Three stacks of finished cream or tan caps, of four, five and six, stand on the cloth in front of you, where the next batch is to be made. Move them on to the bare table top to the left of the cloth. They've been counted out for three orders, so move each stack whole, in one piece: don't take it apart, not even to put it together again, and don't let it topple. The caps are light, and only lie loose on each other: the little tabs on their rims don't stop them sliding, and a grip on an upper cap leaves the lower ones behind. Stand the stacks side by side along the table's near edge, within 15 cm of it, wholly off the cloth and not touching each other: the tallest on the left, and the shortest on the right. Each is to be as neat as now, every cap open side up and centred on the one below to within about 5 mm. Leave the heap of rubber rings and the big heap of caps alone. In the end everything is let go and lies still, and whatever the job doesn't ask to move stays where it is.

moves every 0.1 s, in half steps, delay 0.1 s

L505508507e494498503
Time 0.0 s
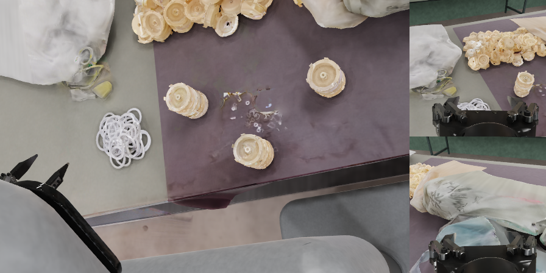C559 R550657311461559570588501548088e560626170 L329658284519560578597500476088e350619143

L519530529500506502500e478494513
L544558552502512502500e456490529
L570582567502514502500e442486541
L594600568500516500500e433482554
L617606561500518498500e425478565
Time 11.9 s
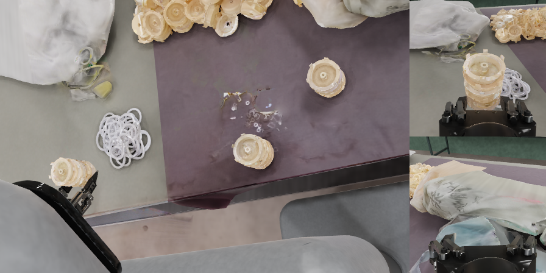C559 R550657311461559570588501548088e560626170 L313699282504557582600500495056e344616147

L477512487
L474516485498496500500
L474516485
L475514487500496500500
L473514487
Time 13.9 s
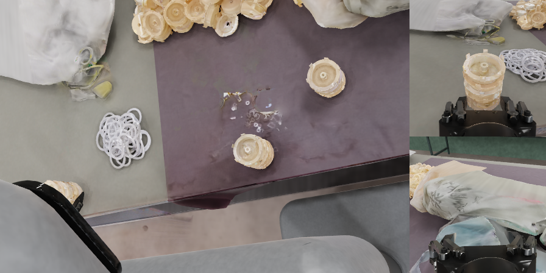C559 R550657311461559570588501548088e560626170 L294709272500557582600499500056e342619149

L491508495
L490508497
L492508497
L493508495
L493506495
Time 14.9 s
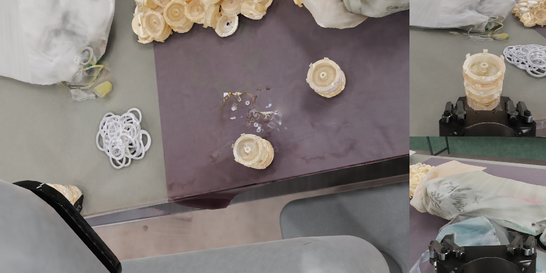C559 R550657311461559570588501548088e560626170 L291712270500557582600499500056e340620150

L498512500
L496508498
L498506498
L499506496
L499506496
L499506496
L499506496
L499506496
L499506496
L499502496500498500532
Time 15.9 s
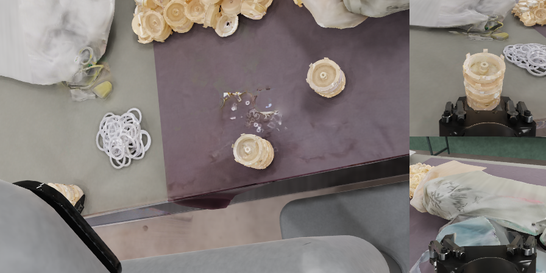C559 R550657311461559570588501548088e560626170 L291713271500557582600499500056e340621151

L499500496500498500532
L500498498500500500523
L502496502500500500506
L502486488
L501476476
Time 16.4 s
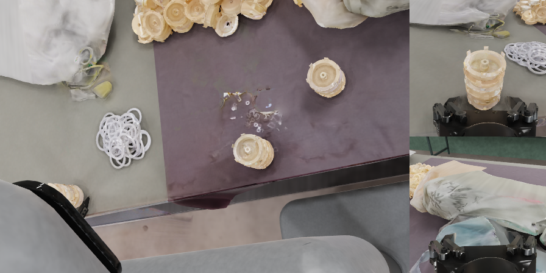C559 R550657311461559570588501548088e560626170 L291713269500557582600499501087e342620149

L498458449
L501442432
L498420439
L498406455
L498392482
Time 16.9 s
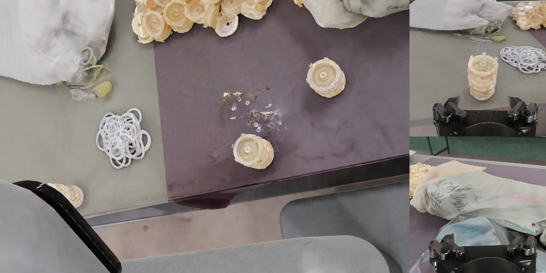C559 R550657311461559570588501548088e560626170 L290701256500557582600499501087e349613143

L499392496
L501390504
L501392504
L502418502
L502444502
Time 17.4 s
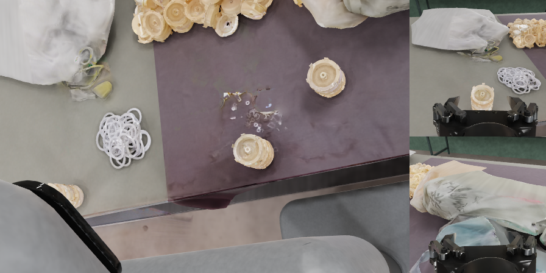C559 R550657311461559570588501548088e560626170 L290674255499557582600499501087e356603138

L502472502e511508495
L502488502e506514497
L503492504
L504494502
L502494502
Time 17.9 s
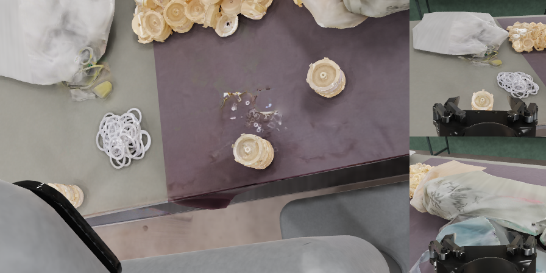C559 R550657311461559570588501548088e560626170 L290671255499557582600499501087e357603137

L502496502
L502496502
hold
hold
hold
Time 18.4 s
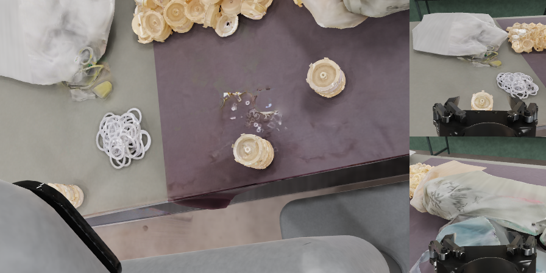C559 R550657311461559570588501548088e560626170 L290670255500557582600499501087e355603139

hold
L520516519498506500500e489502505
L578558566494524499500e459506523
L662606620490546501500e421510548
L750628643490566499500e396514573
L677576585494546497500e433510550
L710564563496550498500e429508564
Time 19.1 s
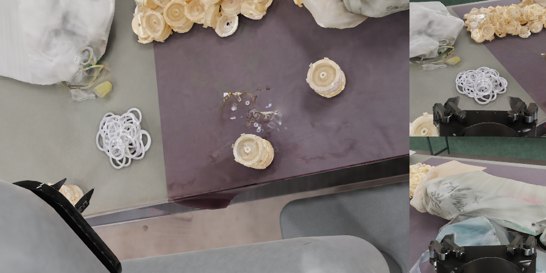C559 R550657311461559570588501548088e560626170 L323689276524562575595500469087e342605148

L785574555500568500500e407508595
L730540533501554494500e432506572
L708522494503548492500e444504572
L735516474507556495500e436502593
L746496451505558489500e441500595
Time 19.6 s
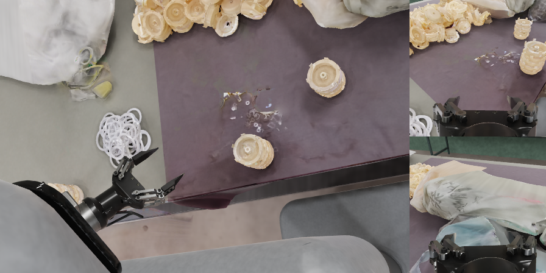C559 R550657311461559570588501548088e560626170 L386701283560560553567500425087e325606166

L649492457503534492500e466500560
L559496479501514496500e487498527
L513500494
hold
hold
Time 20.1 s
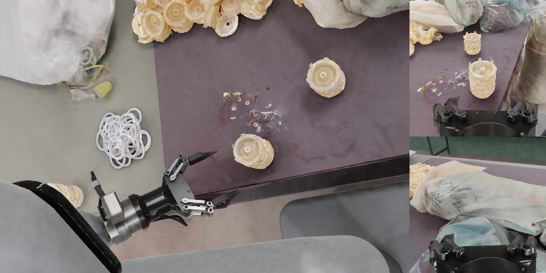C559 R550657311461559570588501548088e560626170 L404700278569557544554499416087e318606178

hold
L507508505
L517514510
L513512508
L513512506
L517516510
L521516511
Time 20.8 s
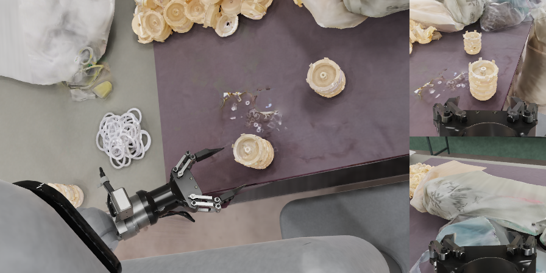C559 R550657311461559570588501548088e560626170 L407703280569557544554499416087e315606185

L519516508
L517516508
L510510503
L508510503
L509510507
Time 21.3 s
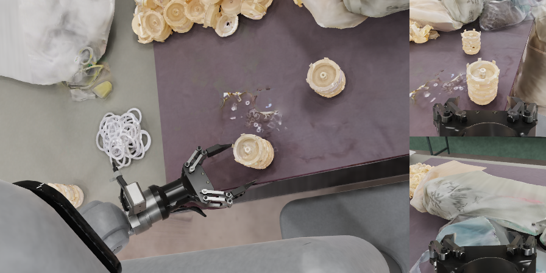C559 R550657311461559570588501548088e560626170 L412706283569557544554499416087e312604199

L511512505
L510512503
L510512503
L508510503
L508508501
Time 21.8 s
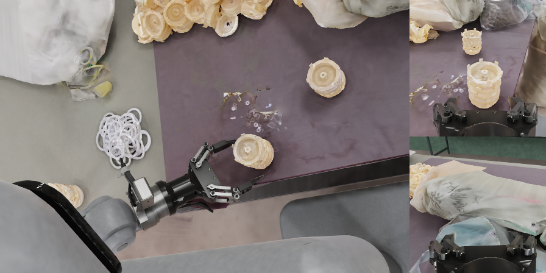C559 R550657311461559570588501548088e560626170 L414708284569557544554499416087e310603209

L506508501
L506508501
L506510503
L504506501
L504506501
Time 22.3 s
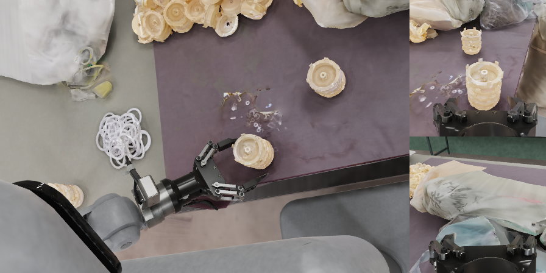C559 R550657311461559570588501548088e560626170 L416709285569557544554499416087e310603214

L504506502
L506508503
L505508505
L507506505
L505506505
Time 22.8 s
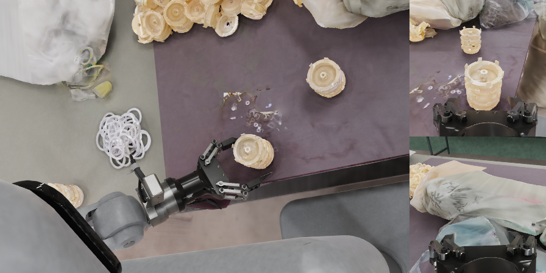C559 R550657311461559570588501548088e560626170 L417711286569557544554499416087e310603219

L506506503
L502504502
hold
hold
hold
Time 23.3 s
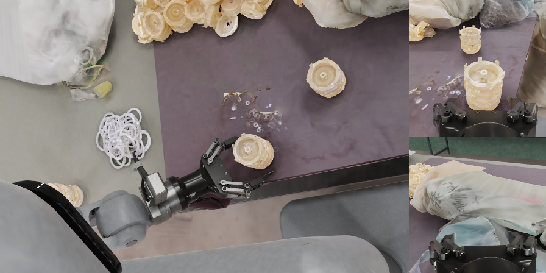C559 R550657311461559570588501548088e560626170 L418712286569557544554499416087e310603222

L500500500500498500466
L500500500500498500466
L500500498500500500476
L500500500500500500493
hold
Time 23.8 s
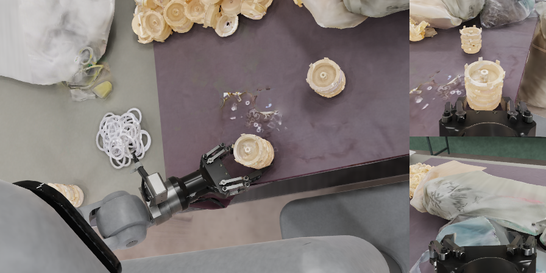C559 R550657311461559570588501548088e560626170 L418712286569557544555499416058e310603221

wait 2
L500490500500500500506
L500482500
L502460502
L502446502
L503450506
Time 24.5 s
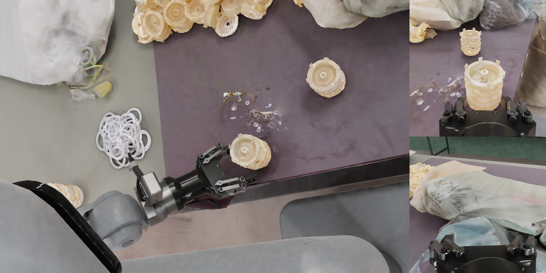C559 R550657311461559570588501548088e560626170 L418707286569558544554498416058e310603215

L503462506
L501482504
L501492504
hold
hold
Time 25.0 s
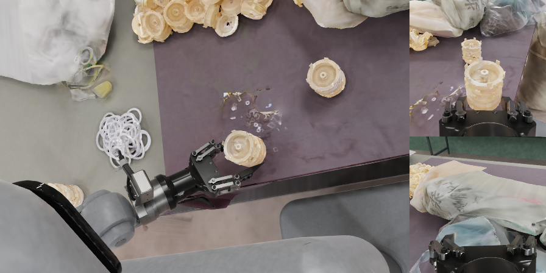C559 R550657311461559570588501548088e560626170 L418701286569557544555499416058e311603205

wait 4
L490500499500498500500
L480500497500496500500
L472504496500492500500
L468504498500490502500
L468506496500490502500
L470502496500490500500
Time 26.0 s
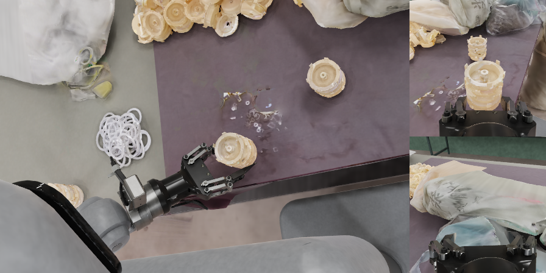C559 R550657311461559570588501548088e560626170 L412702286566557549559500420058e312605195

L472502494500492498500
L480504495
L478506495498492500500
L472504494498490500500
L470504494500488500500
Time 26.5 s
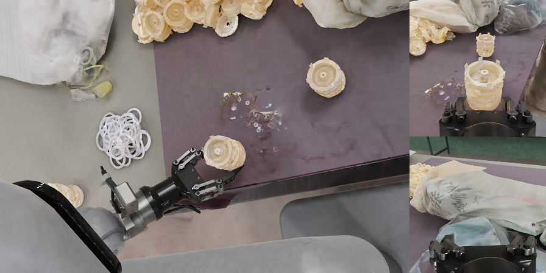C559 R550657311461559570588501548088e560626170 L406702285563557553565499424058e316606185

L468504496500488500500
L469506494498488500500
L469506494498490500500
L472506494500490500500
L472504496500490502500
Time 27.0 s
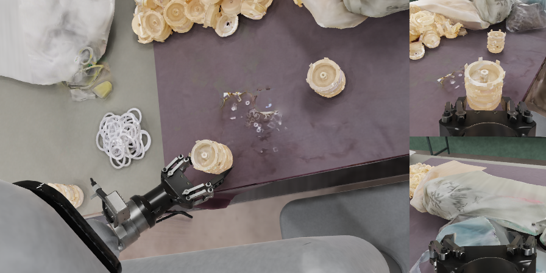C559 R550657311461559570588501548088e560626170 L399703284558557558571499429058e319607176

L470506494498488502500
L470504494500488500500
L471504492500488500500
L467506494498486500500
L467506494498486500500
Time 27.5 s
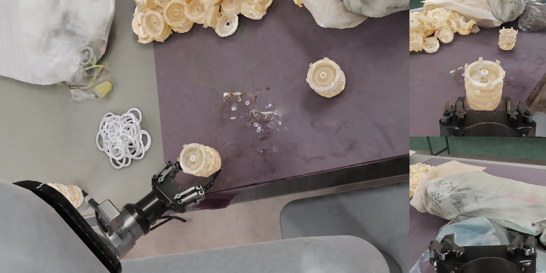C559 R550657311461559570588501548088e560626170 L392703284552557564577500437058e324606168

L476504495500490500500
L476504497500490500500
L472506494498488500500
L467506494498486500500
L467506494500486500500
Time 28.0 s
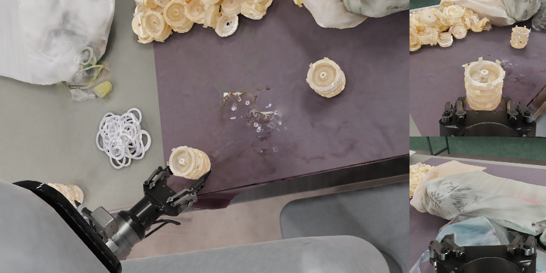C559 R550657311461559570588501548088e560626170 L385704283546557568583500445058e327606163

L469506494500486500500
L471506492498486500500
L471506492498486500500
L469506494498486500500
L469504494500486500500
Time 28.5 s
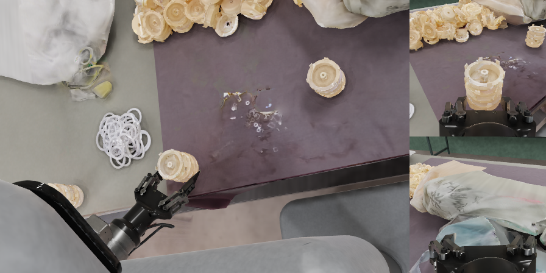C559 R550657311461559570588501548088e560626170 L377704282537557574590500456058e332605157

L469506494500486500500
L469506492498486500500
L473506492498486500500
L473506492498486500500
L473506492498486498500
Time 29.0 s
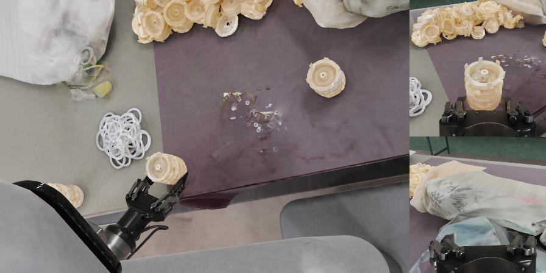C559 R550657311461559570588501548088e560626170 L370705282528557577594500466058e336605153

L471506492500486500500
L469506492500486500500
L471506492498486500500
L473504492498488500500
L473504492500488500500
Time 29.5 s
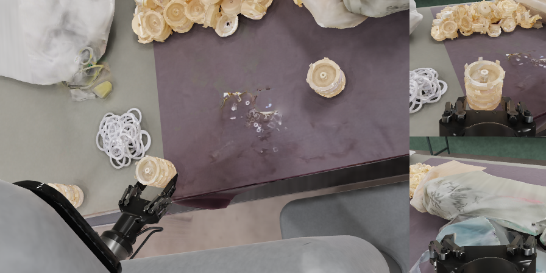C559 R550657311461559570588501548088e560626170 L363706281519557580597500477058e339605150

L470504494500486500500
L469506492498486500500
L470506494498488500500
L469506494500486500500
L467504494500486500500
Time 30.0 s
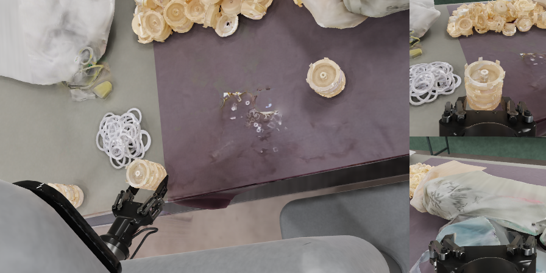C559 R550657311461559570588501548088e560626170 L355706280509557582599500489058e342606147

L483504494500492498500
L480504495500492500500
L472504494498490500500
L469506492498488500500
L467504494500488500500
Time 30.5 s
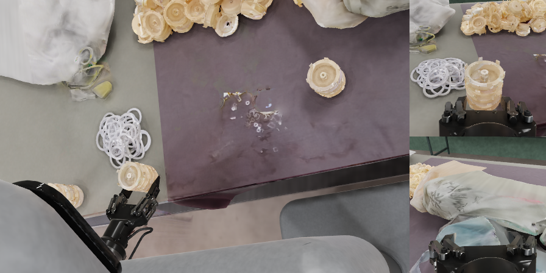C559 R550657311461559570588501548088e560626170 L350707279504557582600500496058e344607146

L469506494500486500500
L469506494500486500500
L477504493500490498500
L475506493498492500500
L470504494498490500500
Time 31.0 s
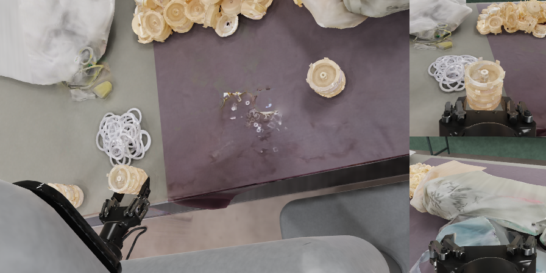C559 R550657311461559570588501548088e560626170 L343708278496557582600499506058e346608144

L469504494500488500500
L469504494500490500500
L469506494500490500500
L467504494500490500500
L471504492500490500500
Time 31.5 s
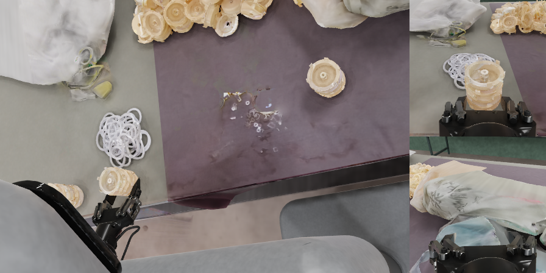C559 R550657311461559570588501548088e560626170 L335708277488557582599499515058e348609143

L471504492500492500500
L470506494498494500500
L469504494498494500500
L469504494500494500500
L470504494
